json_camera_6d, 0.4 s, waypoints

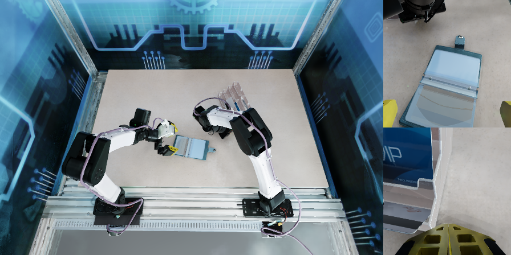R 194 0 1076, 66 4 75, 46 76 -45, 0. L -71 55 968, 86 20 46, 7 86 -50, 93. Camera 953, -1 -50 -87
{"right": {"position": [0.194, 0.000, 1.076], "rotation": [0.590, -0.644, -0.487, 0.461, 0.764, -0.451], "gripper": 0.000}, "left": {"position": [-0.071, 0.055, 0.968], "rotation": [0.498, -0.467, -0.730, 0.067, 0.861, -0.505], "gripper": 0.093}}

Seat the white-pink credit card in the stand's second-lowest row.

{"right": {"position": [0.179, -0.001, 1.073], "rotation": [0.593, -0.632, -0.499, 0.438, 0.773, -0.459], "gripper": 0.000}, "left": {"position": [-0.071, 0.055, 0.968], "rotation": [0.498, -0.467, -0.731, 0.066, 0.861, -0.505], "gripper": 0.093}}
